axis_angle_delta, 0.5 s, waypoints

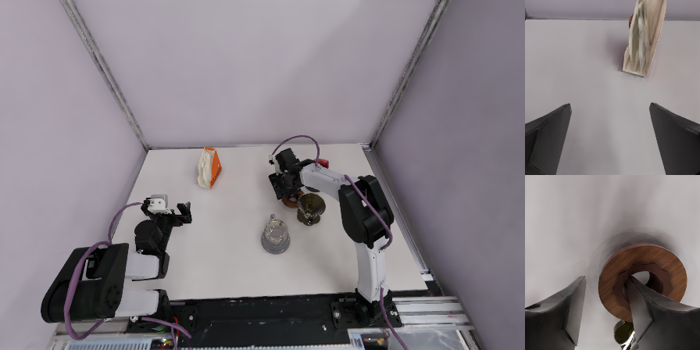R 421 -87 46, 42 21 -88, 42 -91 -1, 45. L 341 315 113, 100 -2 -4, -2 -100 3, 86. Camera -118 1 808, 65 0 -76, -2 -100 -1

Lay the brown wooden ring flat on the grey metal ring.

right position: -0.5 -0.8 -1.9; rotation: -0.51 0.57 -0.65 2.7; gripper: 4.6
left rotation: 0.01 -0.99 -0.16 0.1
